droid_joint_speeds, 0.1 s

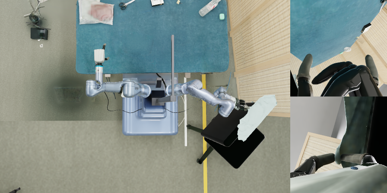R joints -56 -46 67 -126 18 68 126, -149 -697 331, -41 -76 50, -28 -42 -86, 8, tips 0 100 110, -14 113 139, -27 84 109, -35 83 78, -49 86 64. L joints -3 -61 -3 -94 89 88 -1, 320 411 205, 47 -67 -57, 85 18 50, 98, tips 30 66 140, 39 151 145, 49 71 98, 49 79 70, 61 81 55. Camera -123 196 1939, 4 -6 -100, -1 -100 6

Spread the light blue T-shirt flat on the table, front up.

[0.53, 0.38, 0.20, 0.50, 0.80, -0.28, -0.47, 1.00, 0.000, 0.000, 0.000, 0.000, 0.000, 0.000, 0.000, 0.000, 0.000, 0.000, 0.000, 0.000, 0.000, 0.000, 0.000, 0.00, 0.00, 0.00, 0.00, 0.00, 0.00, 0.00, 0.00, 0.000, 0.000, 0.000, 0.000, 0.000, 0.000, 0.000, 0.000, 0.000, 0.000, 0.000, 0.000, 0.000, 0.000, 0.000]
